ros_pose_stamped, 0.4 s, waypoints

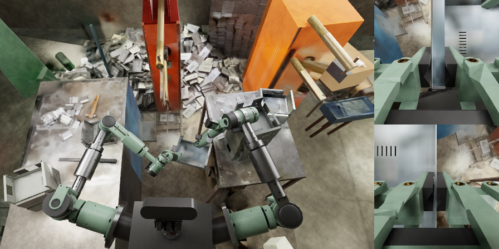R 503 -103 36, 11 38 -92, 97 -25 1, 3. L 412 27 87, 44 -12 -89, -25 -97 0, 12. Camera -104 -48 1385, 49 1 -87, 3 -100 1
right_pose: {position: {x: 0.5030, y: -0.1029, z: 0.0360}, orientation: {x: -0.775, y: -0.598, z: -0.163, w: 0.122}}
right_gripper: {position: 0.0028}
left_pose: {position: {x: 0.4119, y: 0.0269, z: 0.0866}, orientation: {x: 0.964, y: -0.123, z: 0.234, w: 0.032}}
left_gripper: {position: 0.0122}

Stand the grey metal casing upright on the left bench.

right_pose: {position: {x: 0.5030, y: -0.1023, z: 0.0360}, orientation: {x: -0.775, y: -0.599, z: -0.164, w: 0.122}}
right_gripper: {position: 0.0403}
left_pose: {position: {x: 0.4118, y: 0.0269, z: 0.0866}, orientation: {x: 0.964, y: -0.124, z: 0.234, w: 0.032}}
left_gripper: {position: 0.0000}
